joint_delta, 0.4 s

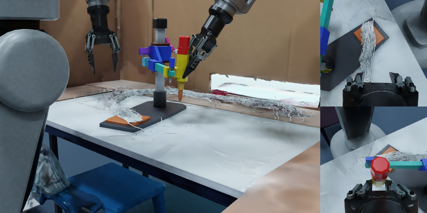R joints 36 62 -99 70 37 38 -71, 413 -122 146, -47 29 -84, 50 87 2, 30. L joints -45 -43 102 -109 -31 20 45, 354 139 137, -9 -22 -97, -91 41 -1, 61. Camera -270 -672 272, 71 66 -24, 68 -73 1

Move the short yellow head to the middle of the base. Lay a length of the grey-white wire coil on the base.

R501498501503500497504470 L493510506499507491508501
